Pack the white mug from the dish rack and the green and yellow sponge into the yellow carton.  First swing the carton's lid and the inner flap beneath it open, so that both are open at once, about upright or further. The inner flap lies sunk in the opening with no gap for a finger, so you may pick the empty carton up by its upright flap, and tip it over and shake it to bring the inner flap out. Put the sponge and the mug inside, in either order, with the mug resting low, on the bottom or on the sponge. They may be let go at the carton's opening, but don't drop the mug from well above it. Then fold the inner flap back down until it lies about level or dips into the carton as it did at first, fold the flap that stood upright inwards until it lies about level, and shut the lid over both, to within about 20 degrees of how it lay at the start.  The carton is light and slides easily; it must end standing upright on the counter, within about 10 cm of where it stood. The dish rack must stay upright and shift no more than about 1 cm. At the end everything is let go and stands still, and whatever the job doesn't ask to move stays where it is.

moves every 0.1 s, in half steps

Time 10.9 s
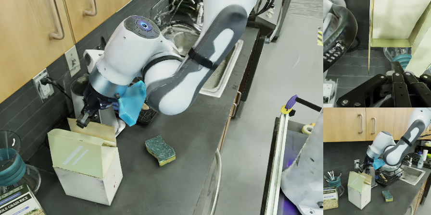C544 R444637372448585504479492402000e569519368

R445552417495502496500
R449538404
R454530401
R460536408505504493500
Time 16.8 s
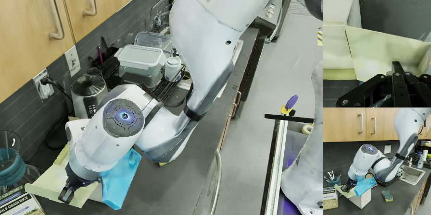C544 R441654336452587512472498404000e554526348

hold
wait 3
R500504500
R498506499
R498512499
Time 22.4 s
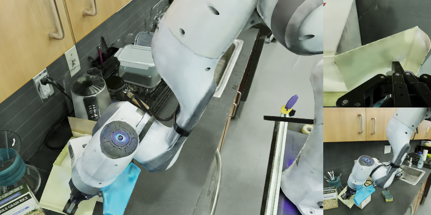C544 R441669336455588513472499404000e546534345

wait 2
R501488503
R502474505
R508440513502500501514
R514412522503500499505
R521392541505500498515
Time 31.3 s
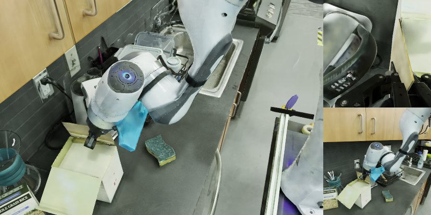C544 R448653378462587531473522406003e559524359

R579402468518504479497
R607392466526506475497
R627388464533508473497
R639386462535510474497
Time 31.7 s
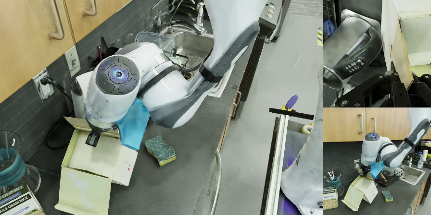C544 R457639373471585544472536411003e571517355

R645384462536510475497
R644390483541508474497
R641398503545506475497
R634408541552504474497
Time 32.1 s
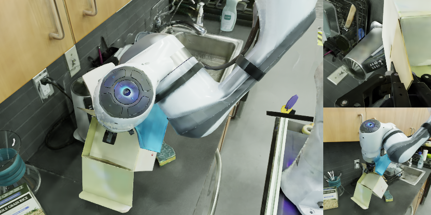C544 R472623369482576562473557423003e584512351

R626416570560500474497
R618420593566496475497
R615422602571494474497
R614422604571494474497
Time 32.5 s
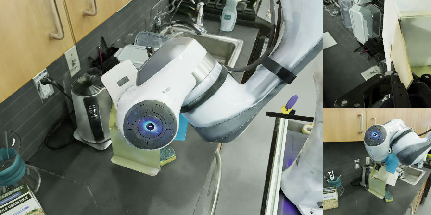C544 R486612382488553584480582446003e591511351

R613418601573494475497
R610418596570494476497
R607420593568494475497
R592432577554496479497
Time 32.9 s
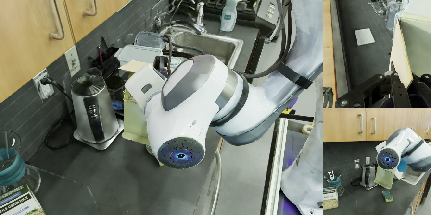C544 R498602396489522597491597477003e595510351

R579444560542498483497
R558458535527500488497
R542468519516500491497
R533476509511502493497
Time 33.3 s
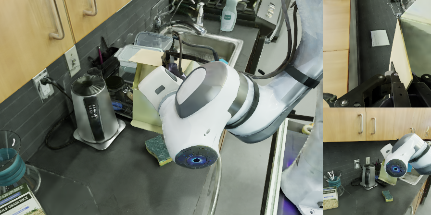C544 R502599401488510599494599489003e597510351

R529478508508502494497
R529480508506502494497
R529482508506502494497
R525484507505502493497
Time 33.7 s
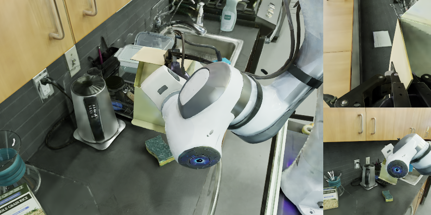C544 R504597401488508599495599491003e598510351

R518488504504502495497
R509494503
hold
hold
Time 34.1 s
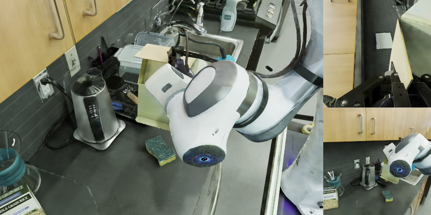C544 R506596402489507599497600493003e601510350

R498504499
R496504499
R496504499
R496504499
R496504499
R496504499
R496504499
R496504499
R496502499
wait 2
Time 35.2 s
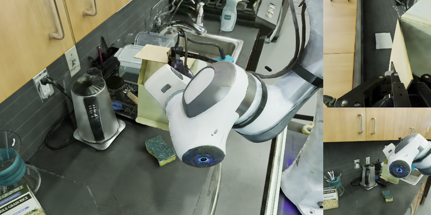C544 R506596402489507599497600493003e600510350

hold
hold
hold
hold
hold
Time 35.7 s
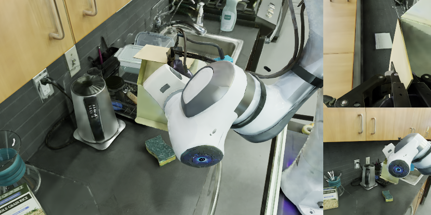C544 R506596402489507599497600492003e600510350

R449544368455500518497
R396588234411502536497
R451544385462498516497
R530480602534498487497
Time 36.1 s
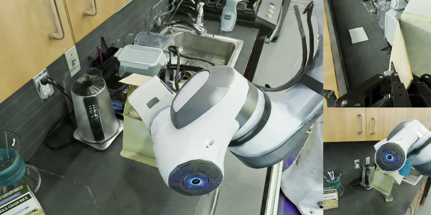C544 R499601381487527595488595471003e599510349

R615450818546502482497
R665444917526502488497
R591472670508498490497
R499496383505492491497
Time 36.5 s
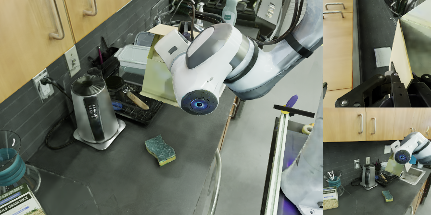C544 R514595428497511599493599488003e606510353

R385548139464482513497
R331602048424482530497
R425558317471492509497
R524494606538502482497
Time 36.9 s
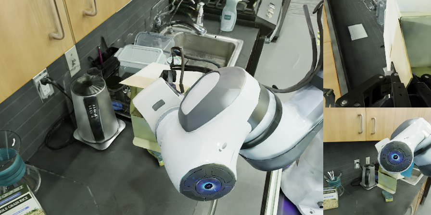C544 R499601379485528595488595470003e601510348

R611456840547508481497
R662442930526506486497
R590470672510500491497
R499492383507494492497
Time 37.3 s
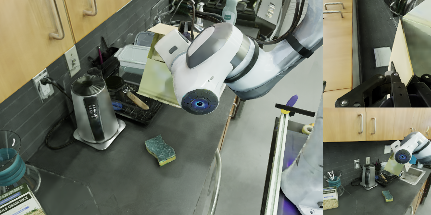C544 R514595428496512599493599488003e606510352

R385548139466484513497
R331602048424482530497
R425560317471492509497
R525494609538502482497
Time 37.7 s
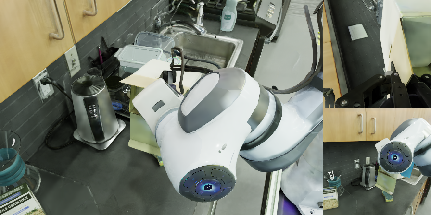C544 R499601379485528595488595470003e601510347

R612456843547508481497
R662442930526506486497
R589470674510500491497
R497492382507494492497
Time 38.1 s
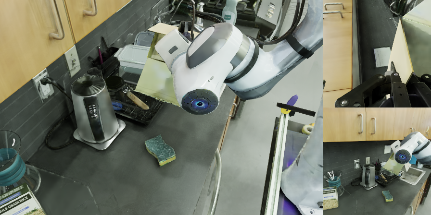C544 R514595428497512599492599488003e606510351

R385548139466484511497
R331600048424482530497
R425558317471492509497
R525492609538502482497
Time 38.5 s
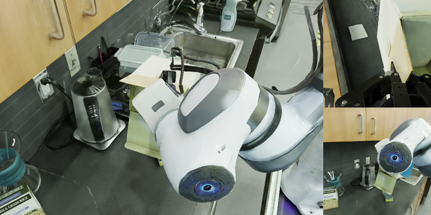C544 R499601379485527595488595471003e601510347

R612456843547508481497
R662444930524504487497
R589470674510500491497
R499490383507494492497
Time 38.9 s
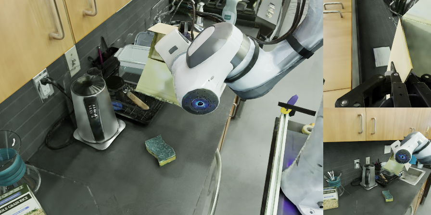C544 R514595428496512599492599488003e606510350

R387546140466484511497
R333600049424484530497
R427558317471492509497
R525492609538502482497
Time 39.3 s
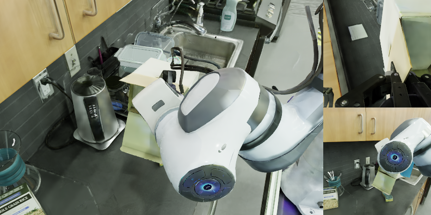C544 R499601379485528595488595470003e602510346

R612456843548508479497
R662444930526506486497
R589470674510500491497
R497492382507494492497
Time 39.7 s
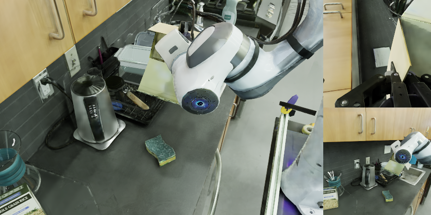C544 R514595428496512599492599488003e606510350

R385546139466484511497
R333600049424482530497
R427558317471492509497
R527492609538502482497
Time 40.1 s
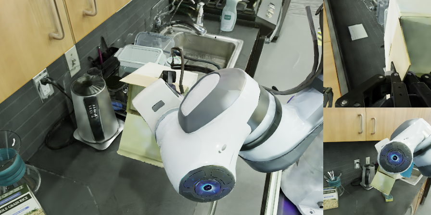C544 R499601379485527595488595471003e602510346

R612456843547508481497
R662444930526506486497
R587470673510500491497
R497490382507494492497
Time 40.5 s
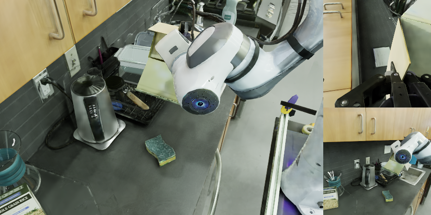C544 R514596428496512599492599488003e606510349

R385546141466484511497
R333598049424484530497
R427556317471492509497
R527492609538502482497
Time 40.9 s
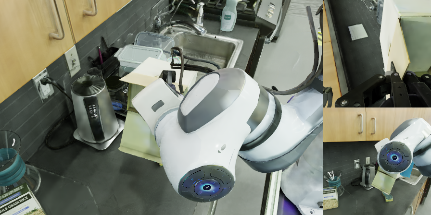C544 R499601379485527595488595471003e602510345

R612456843548508479497
R662444930526506486497
R589470674510500491497
R497490382509494493497
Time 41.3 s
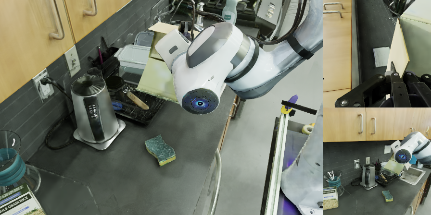C544 R514595428496512599492599488003e606510349

R437502270509484493497
R438512310509484493497
R471518426502494494497
R491514501
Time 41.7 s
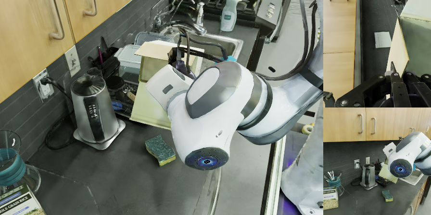C544 R506596400488508599497600491003e603510346

R497508516
R498502512
R498500506
hold
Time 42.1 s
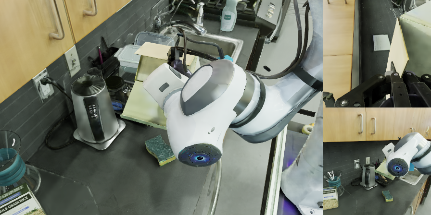C544 R506597402491509599497599490003e601510346

hold
hold
hold
hold
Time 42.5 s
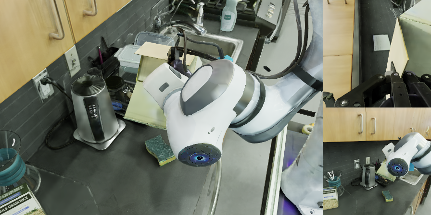C544 R506597402491509599496599490003e600510346

R449542368462496518497
R398586237420494535497
R455544387467494514497
R535480599533498484497
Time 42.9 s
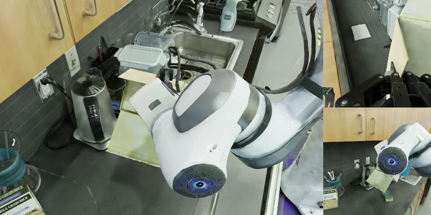C544 R498601382484525596487596473003e600510346

R621446812543504481497
R668440913522504485497
R596470666508502490497
R509492384508498490497
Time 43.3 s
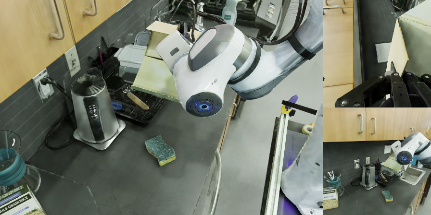C544 R512595427493510599491599490003e606510348

R398550146465488509497
R347606051421486525497
R436562316466496505497
R534494603535506478497
